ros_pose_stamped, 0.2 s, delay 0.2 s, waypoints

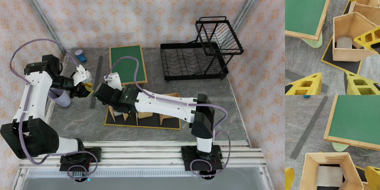R 254 117 218, 71 24 -66, 31 -95 0, 93. L 264 233 229, 20 -68 -71, -95 -31 2, 30. Camera -131 -2 854, 49 -1 -87, -2 -100 0
right_pose: {position: {x: 0.2537, y: 0.1166, z: 0.2179}, orientation: {x: -0.899, y: -0.145, z: -0.408, w: 0.066}}
right_gripper: {position: 0.0932}
left_pose: {position: {x: 0.2636, y: 0.2330, z: 0.2294}, orientation: {x: 0.749, y: -0.542, z: 0.303, w: 0.231}}
left_gripper: {position: 0.0299}

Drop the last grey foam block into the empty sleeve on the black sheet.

right_pose: {position: {x: 0.2686, y: 0.0944, z: 0.2224}, orientation: {x: -0.861, y: -0.312, z: -0.383, w: 0.124}}
right_gripper: {position: 0.0830}
left_pose: {position: {x: 0.2639, y: 0.2330, z: 0.2294}, orientation: {x: 0.747, y: -0.539, z: 0.310, w: 0.235}}
left_gripper: {position: 0.0308}
